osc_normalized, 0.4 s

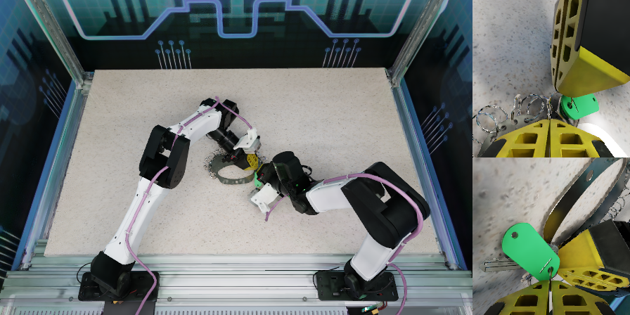R 327 -78 38, 64 42 -64, 22 69 69, 3. L 353 -52 20, -48 -70 -53, -86 47 16, 2. Camera -159 -2 953, 50 1 -86, 0 -100 -1

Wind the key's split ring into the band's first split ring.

[-0.003, -0.005, -0.021, -0.002, 0.008, 0.004, 1.00, 0.000, 0.000, 0.000, 0.000, 0.000, 0.000, 1.00]
